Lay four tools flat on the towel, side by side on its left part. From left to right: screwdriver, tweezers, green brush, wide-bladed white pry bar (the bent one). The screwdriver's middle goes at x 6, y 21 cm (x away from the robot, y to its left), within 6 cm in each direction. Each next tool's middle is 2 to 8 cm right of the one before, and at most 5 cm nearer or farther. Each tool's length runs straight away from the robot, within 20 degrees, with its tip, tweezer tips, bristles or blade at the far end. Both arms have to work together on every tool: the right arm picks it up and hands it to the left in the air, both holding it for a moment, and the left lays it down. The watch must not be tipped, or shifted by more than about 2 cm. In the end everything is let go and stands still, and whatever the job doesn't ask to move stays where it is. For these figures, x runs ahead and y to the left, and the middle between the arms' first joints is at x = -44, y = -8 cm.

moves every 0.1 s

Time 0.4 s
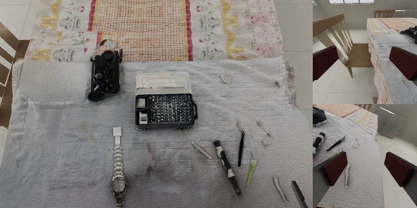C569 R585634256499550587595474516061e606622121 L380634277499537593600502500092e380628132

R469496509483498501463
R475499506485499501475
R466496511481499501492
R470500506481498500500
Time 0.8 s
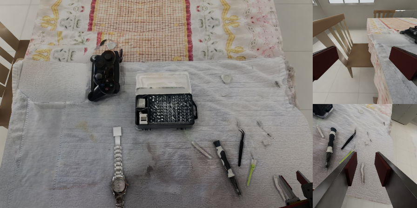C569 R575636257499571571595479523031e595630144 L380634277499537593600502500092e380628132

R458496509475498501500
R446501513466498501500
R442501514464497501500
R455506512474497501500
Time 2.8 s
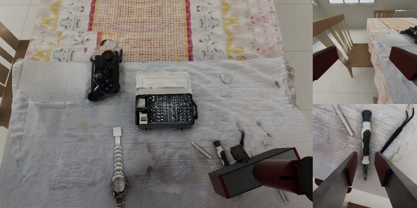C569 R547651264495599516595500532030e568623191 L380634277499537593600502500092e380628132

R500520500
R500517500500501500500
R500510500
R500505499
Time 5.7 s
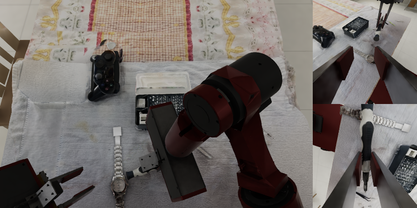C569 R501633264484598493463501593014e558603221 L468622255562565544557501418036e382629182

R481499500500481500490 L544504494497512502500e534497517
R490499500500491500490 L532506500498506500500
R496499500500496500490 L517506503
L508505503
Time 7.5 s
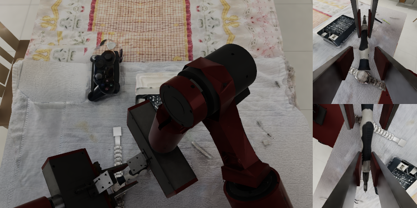C569 R497632264485598491451500587014e555599223 L486631258565566537549499413036e397629183

L501500500500500500464
L500500500500500500484
L500500500500500500484
L500500500500500500484
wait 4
R500500501500500500518
R500500500500500500518
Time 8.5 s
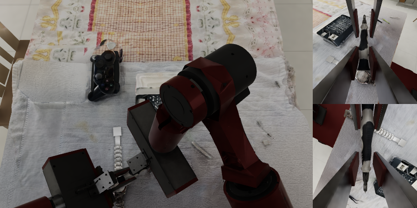C569 R497632264485598491450500587028e555599223 L486631258565566537549499413017e398629183

R502497501500501500507
R505493503 L499500500
R508489505 L495500498e503502492
R510487506 L491500496e502503489
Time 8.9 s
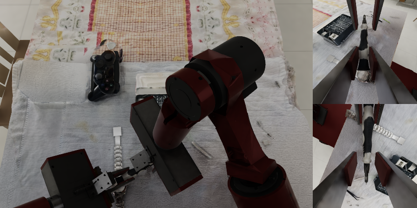C569 R499629265485598491451501587031e556599224 L485631258565566537549500413017e398629181

R515491506500510499500 L478500498500493500490
R520495505499520499500e502507494 L466501502500488500490
R528498505498532498500e503512489 L452503506500481500490
R534501505497541497500 L442504510500475500490
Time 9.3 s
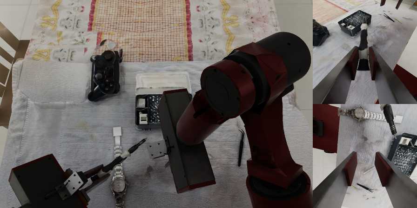C569 R507627268484599494479503598031e557600222 L472631260558566548564500423017e397631172

R536501506497542497492 L439509510500474500490
R537501506498542497492 L438514511499474501490
R538502506498544496500 L437518511499473500490
R538504506497544496500 L437521511500473500490
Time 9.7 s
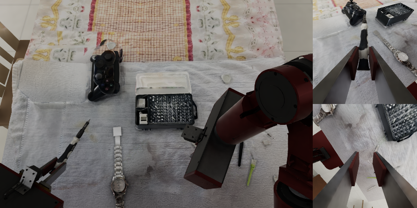C569 R523627270488599500544506590024e560605218 L445636265534567566589500454017e398632156

R538508506497544497500 L437522510500474501490
R537512505498543497500 L440521509500475500490
R537516505497543497500 L452521508500479500490
R537517505497543497500 L462521506500484500490
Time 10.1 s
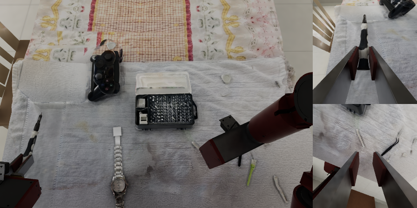C569 R542633272494600501594505534024e561609214 L418647270506566575600500493017e403630145

R536517505497541496500 L478519503500491500490
R534518505498540497500 L491518501500496500490
R527518504498532498500 L498514500
R519518502498522498500 L500510500
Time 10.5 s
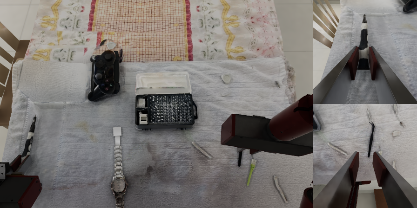C569 R554639274498600500599502484024e562611211 L414653271501566575600500499017e404630142

R510516502500511499500 L500505500
R504516500500504500500 L499502500
R501513500
R500510500
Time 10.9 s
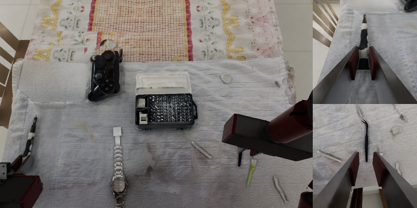C569 R557646275499600500596500474024e562612208 L414654271501566575600499499017e404630142

R500506500
R500502500
hold
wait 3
R501503503 L500501500
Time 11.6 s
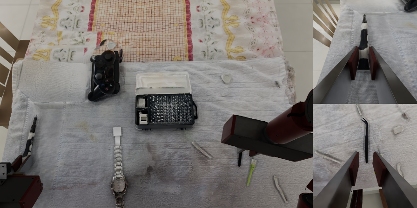C569 R557648275499600500596500474024e562613208 L414654271501566575600499499017e404630142

R502506505 L500502500
R504514509500499499500 L500502500
R504521512 L500503499
R503519507 L500502499500500500515
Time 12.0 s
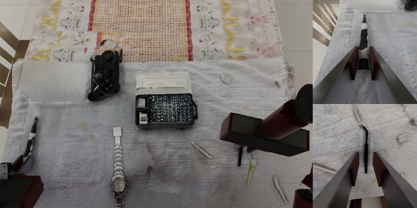C569 R558654278500600500597500474024e563613208 L414655271501566575600499499021e403630141

R501516503 L500501500500500500515
R500510501 L500495499500500500506
R500505500 L500491497
R500501500500500500476 L500481494
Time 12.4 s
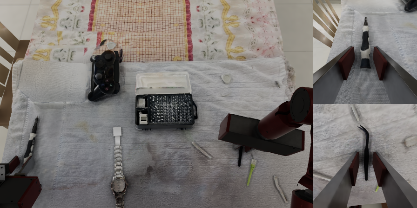C569 R558657279500600500597500474015e563613207 L414652270501566575600499500033e404630141

R500500500500500500476 L500472491
R501499500500500500493 L500478493
R501498500500500500493 L500488496
R501499500500500500494 L500495498
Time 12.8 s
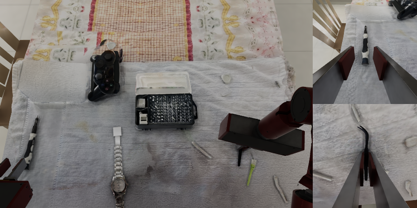C569 R558657279500600500597500474007e564613207 L413645268501566575600499500033e406629142

R500500500
hold
hold
R500495500 L501496500500501501490
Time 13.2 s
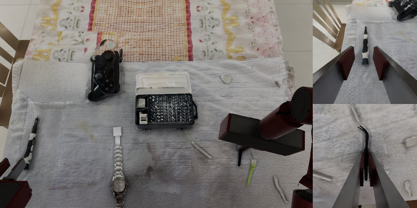C569 R558657279500600500597500474007e563613208 L414644267501567575600500499030e406629142

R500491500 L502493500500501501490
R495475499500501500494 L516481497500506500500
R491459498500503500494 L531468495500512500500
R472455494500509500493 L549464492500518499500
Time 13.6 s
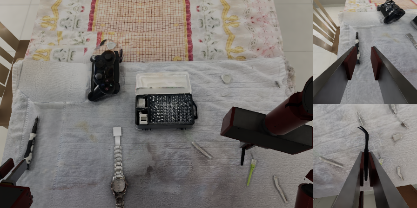C569 R555645278500600499595500469003e560610211 L423635265510567574599500486024e408630147

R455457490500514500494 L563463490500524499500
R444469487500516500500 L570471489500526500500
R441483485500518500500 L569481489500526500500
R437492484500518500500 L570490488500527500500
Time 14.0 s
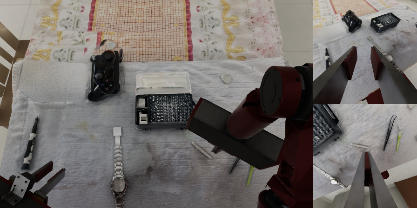C569 R532633273500600499584500445000e544604210 L453624260538567564586500449024e410630158

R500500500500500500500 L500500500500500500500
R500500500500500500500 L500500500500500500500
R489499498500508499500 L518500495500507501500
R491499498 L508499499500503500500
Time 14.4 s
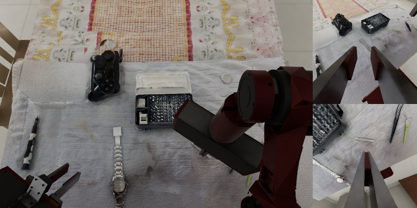C569 R528633272500600499582499442000e539602208 L457623259541567562583501444024e410630161

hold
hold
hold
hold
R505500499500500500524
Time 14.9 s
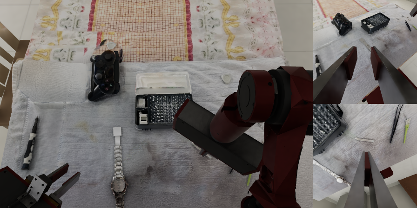C569 R528633272500600499582499442008e540602208 L457624259541567562583500444024e410630161

R510500499500500500524
R528500497500500500508
R544501495
R548507495
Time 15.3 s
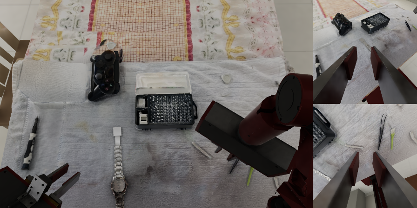C569 R539633271501600499582499442024e546605209 L457624259541567562583500444024e410630161

R546512495501500501500
R532520496
R516526498
R506524499
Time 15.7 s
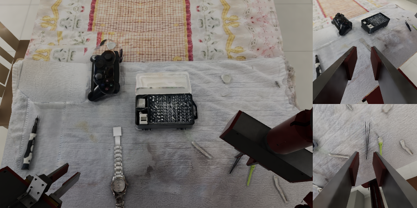C569 R553642269500600500582500442024e554612205 L457624259541567562583500444024e410630161

R502521499
R500515499
R500509500
R500504500
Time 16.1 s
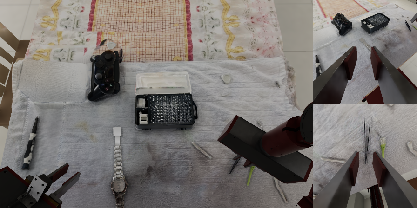C569 R553647269500600500582500443024e555614202 L457624259541567562583500444024e410630161

hold
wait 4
R501503502
R503506504
R506513507
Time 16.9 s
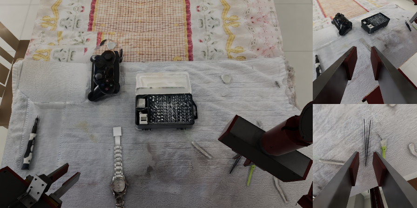C569 R554650270499600500582500442024e555614202 L457624259541567562583500444024e410630161

R508520509
R505518506
R502516502
R501510501
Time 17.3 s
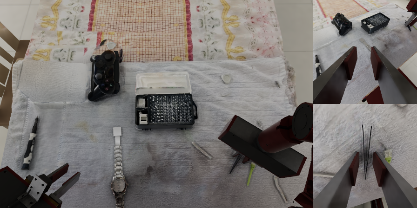C569 R556657272500600500582500443024e557615201 L457624259541567562583500444024e410630161

R500505500
R499501500500501499476
R500500500499501499476
hold
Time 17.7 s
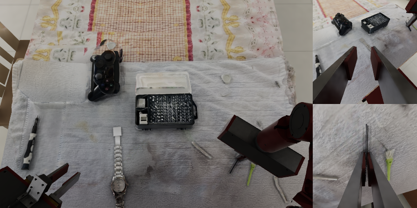C569 R556657273500600500581500442003e557615201 L457624259541567562583500444024e410630161

hold
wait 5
R500497500 L502500500502501501500
R500493500 L503500499504502503500
R499477500 L507502498512506508500
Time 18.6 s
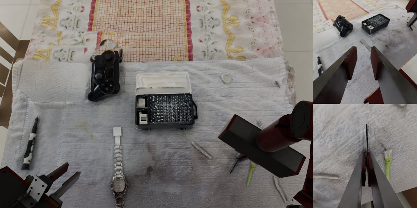C569 R556655272500600499581499442003e556614203 L458623260541564565582506443024e408630159

R499463500 L512503498520510512500
R487454499501505501497 L515503497523512515500e475503466
R476449497501509500497 L516504495525512516500e477501465
R460457495500514500497 L517504495526512516500
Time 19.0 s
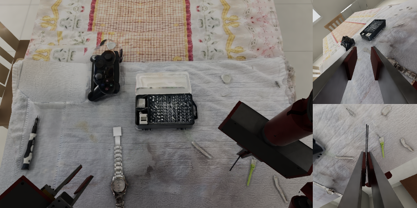C569 R549636272500600500574500433003e550608208 L464624259540547579566545439024e397632147

R449469495500519500497 L517504495526513517500
R444482493500520500497 L517504495526514517500e476498480
R444493493501520501497 L517504495525513517500e484497480
R443498492500520501497 L516505495526512516500
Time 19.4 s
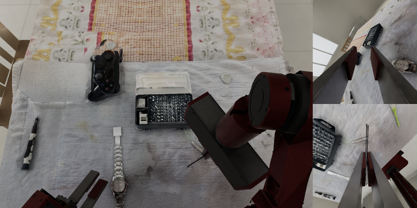C569 R529629269500600500553500415003e535600206 L471624257546527584542577452024e387631141

R444499492500520500497 L516504496526513516500
R446499492500519500497 L516504495525513517500
R446499492500518501497 L516503496526512517500e514496481
R457499494500515500497 L516503498522511514500e544493469
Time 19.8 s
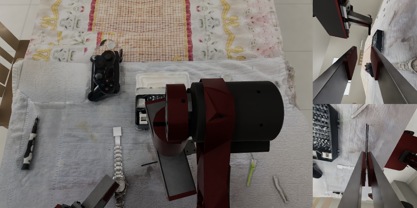C569 R503629266500600499521499402003e520592199 L479626255560505580509599487024e387630135

R467499496500511500497 L516504500517509512500
R481499498500506500497 L514501506509504505500
R493499499 L513500510505502502500e543493496
L508500508e531494498
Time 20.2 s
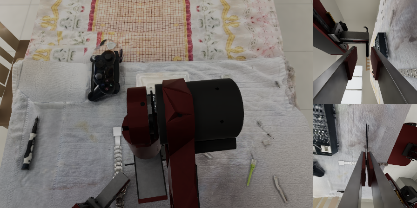C569 R497629265500600499514499401003e516589198 L484626258565499576501600501024e404627130

L503500505
L501500502
hold
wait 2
L503500502
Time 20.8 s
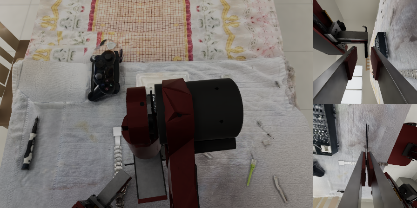C569 R497629265500600499514499401003e516589198 L485627259565499576501600500024e407627130

L505501504
L509502509
L513502512
L509501509
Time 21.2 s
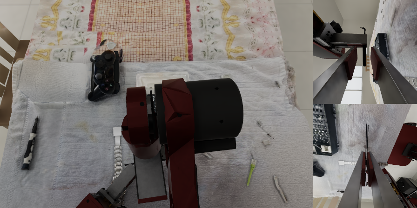C569 R497629265500600499514499401003e516589198 L489628262565499576501600500024e410627133

L504500505
L502500502499500500477
L501500501500500500477
L500500500501500500495e503499498
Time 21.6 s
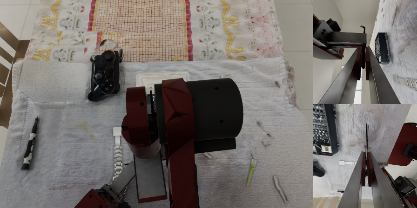C569 R497629265500600499514499401003e516589198 L490628264565499576501600500006e411627135

hold
hold
hold
hold
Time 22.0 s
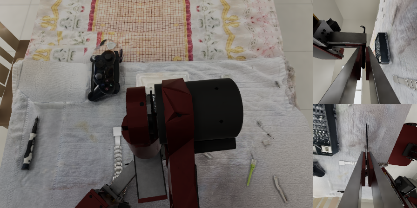C569 R497629265500600499514499401003e516589198 L490628264564499576501600500006e411627135

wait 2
R500500500500500500518
R500500500500500500518
R502496500500500500505 L499500500
R505493500 L498500500
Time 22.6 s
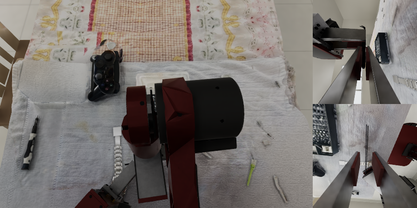C569 R497629265500600499514499401020e516588198 L490628264564499576501600500006e411627135

R507489501 L494501499
R509487501 L490500499499499500496
R520491500500493500500 L482500501494495495496
R531495499500487500500 L475500503491492490496
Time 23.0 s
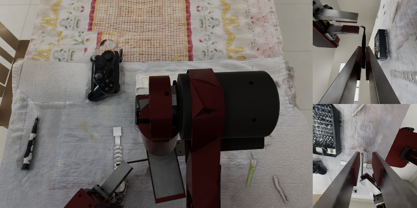C569 R504624265500600500521500402020e519590200 L484628264561500579506600495006e408627133

R546500497500481500500 L467501505485486484496
R557504496500474500500 L461501508480482480496
R561511496500473500506 L460502508479481479496
R564516495500473500506 L459502508479481478496e494500495
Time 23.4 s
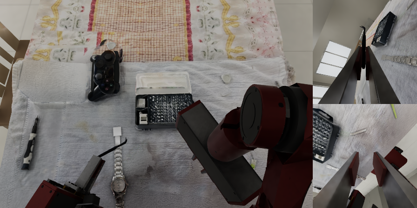C569 R524625264500600500553500415025e531599203 L469628267542508590535590475006e407626128

R565521496500473499500 L460503508480481478496
R564523495500473499500 L459506507479481477496
R558523495500475500500 L460512507479481477496e514498504
R554524496500477500500 L460518508478481477496
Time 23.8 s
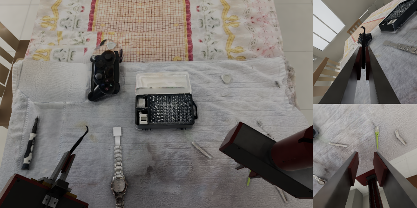C569 R550634262500600500583500444026e552612203 L451632270521528594571562466006e411625127

R537524497500485500500 L460521508478481477496
R521523498500492500500 L461521508479481478496
R510520499500496500500 L462521508480481478496
R503518500 L462521508481481478496
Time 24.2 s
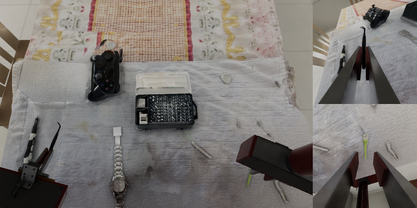C569 R562644261500600500591500458026e562618199 L432643274508556583596518478006e421624137

R500513499 L469520507484485483496
R500508499 L477521505488489488496
R500504500 L488519503494493493496
L495517501498497497496
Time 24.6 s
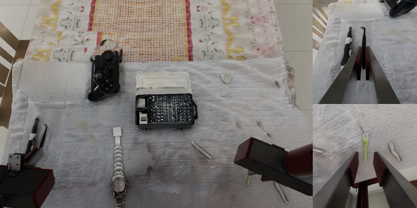C569 R562647260500600500591500458026e562619197 L424651276506566575600500491006e425624145

L498514500
L500510500
L500505500
hold
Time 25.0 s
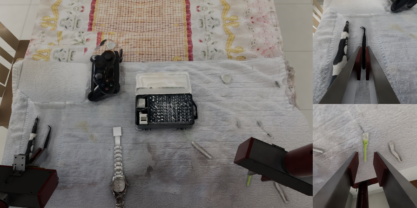C569 R562647260500600500591500458026e562619197 L424654276507566574600499492006e424624144

hold
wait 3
R501503502 L500501500
R502506505 L500503500
R503513508 L500502500500500500515
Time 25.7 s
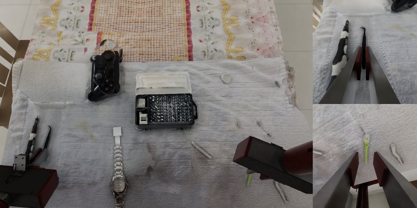C569 R562650262499600500591501458026e562619197 L424655276507566575600499492011e424624144

R503520511 L499501500500501500515
R502520507 L500496499
R501517503 L500491497
R501509501 L500481494
